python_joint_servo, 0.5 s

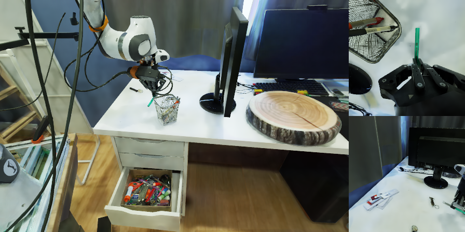R joints 46 35 0 -117 -1 162 -6, 439 449 83, 11 11 -99, -80 60 -2, 10. Camera 311 -322 500, 23 78 -58, 96 -29 0
arm.servo_j([0.802, 0.616, -0.005, -2.045, -0.009, 2.825, -0.098])
arm.gripper.move(0.010)

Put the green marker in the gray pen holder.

arm.servo_j([1.104, 0.467, -0.277, -2.250, 0.024, 2.975, 0.405])
arm.gripper.move(0.000)
